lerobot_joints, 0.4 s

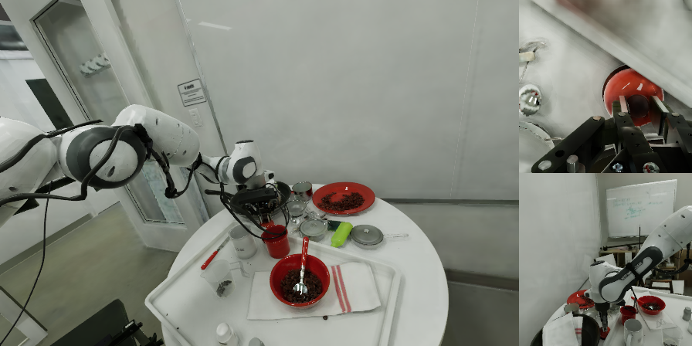R joints 6 61 7 -72 -7 131 -27, 725 131 46, -1 -1 -100, -66 75 0, 23. Camera 290 -461 566, 57 72 -39, 70 -68 -24
{"j1.pos": 5.7, "j2.pos": 60.9, "j3.pos": 6.6, "j4.pos": -72.0, "j5.pos": -7.0, "j6.pos": 131.2, "j7.pos": -27.4, "grip.pos": 28}

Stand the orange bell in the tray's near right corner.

{"j1.pos": 2.8, "j2.pos": 64.0, "j3.pos": 6.9, "j4.pos": -65.1, "j5.pos": -6.8, "j6.pos": 127.7, "j7.pos": -31.4, "grip.pos": 0}
